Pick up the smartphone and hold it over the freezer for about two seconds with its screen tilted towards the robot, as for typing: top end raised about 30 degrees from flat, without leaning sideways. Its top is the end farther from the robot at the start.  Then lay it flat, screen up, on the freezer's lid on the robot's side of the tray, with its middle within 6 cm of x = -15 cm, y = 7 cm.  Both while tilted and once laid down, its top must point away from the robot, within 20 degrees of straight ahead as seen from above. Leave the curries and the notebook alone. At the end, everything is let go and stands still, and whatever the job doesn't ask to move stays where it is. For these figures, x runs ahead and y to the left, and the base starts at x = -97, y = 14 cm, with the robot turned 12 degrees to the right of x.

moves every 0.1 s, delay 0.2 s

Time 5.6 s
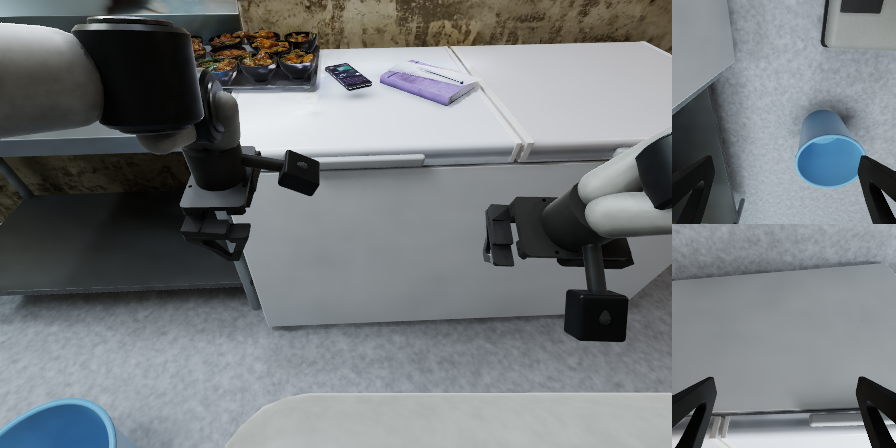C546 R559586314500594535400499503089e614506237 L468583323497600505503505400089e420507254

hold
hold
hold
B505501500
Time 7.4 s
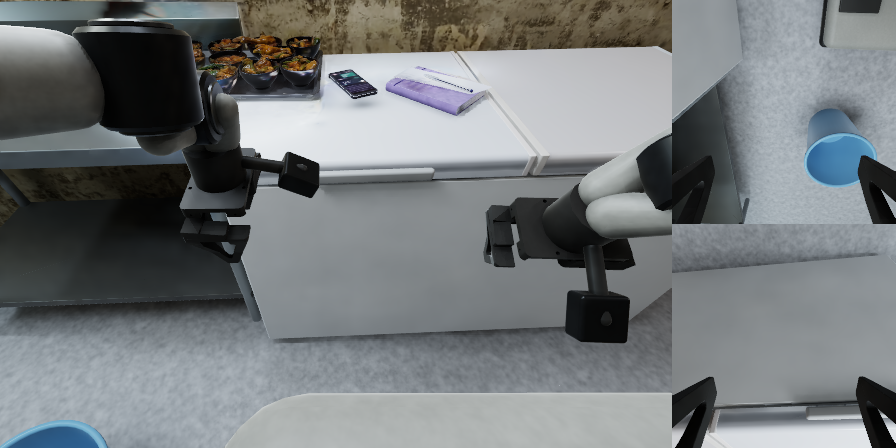C546 R557587318500594535400499503089e611507241 L465584326497600505504505400089e417508258

B519505500
B519505500
B519505500
B518505499
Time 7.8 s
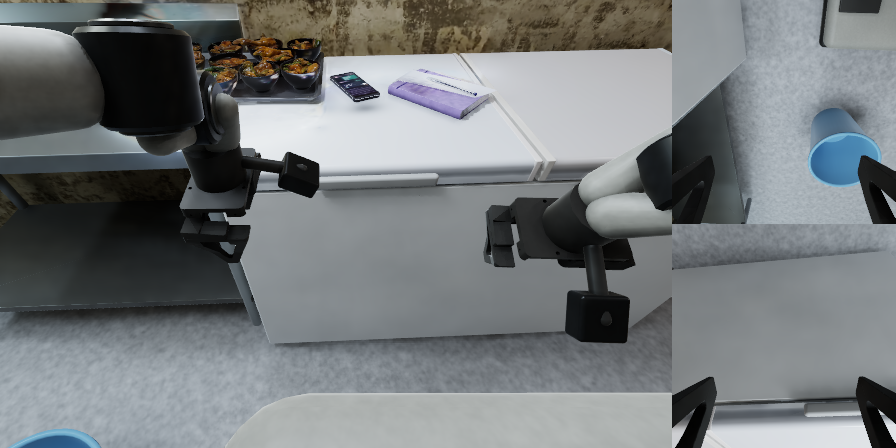C546 R558589317500594535400499502089e613509241 L466587325497600505504505400089e419510256

B518505500
B518505500
B518505500
B518505500
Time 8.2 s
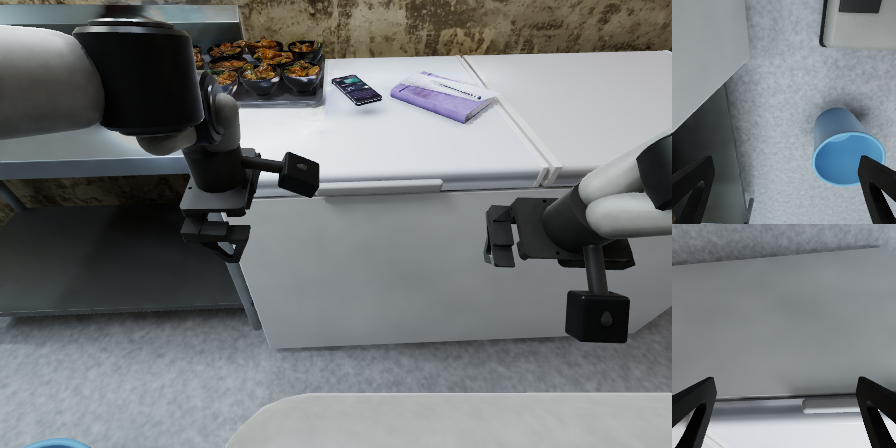C547 R561583316501594535400499504089e615502239 L469580325497600505502505400089e421504257

B518505500
B518505500
B519505500
B519505500
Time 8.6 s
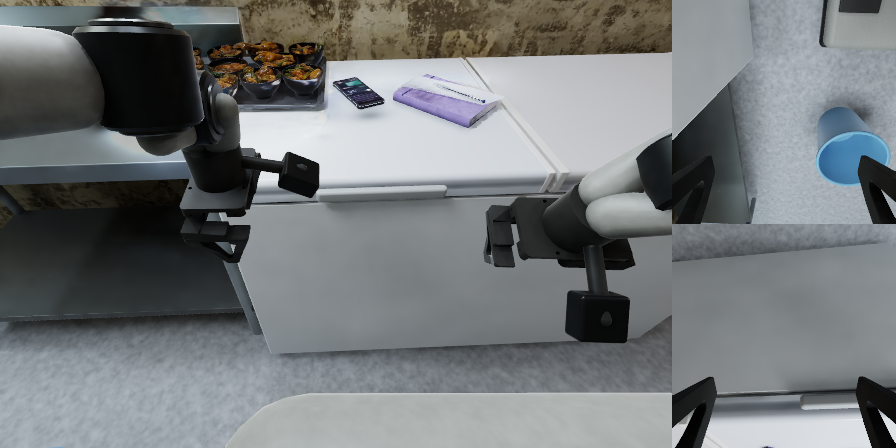C546 R558585315501594535400499503089e613504238 L466582324497600505503505400089e419506255

B519505500
B519505500
B518505500
B518505500
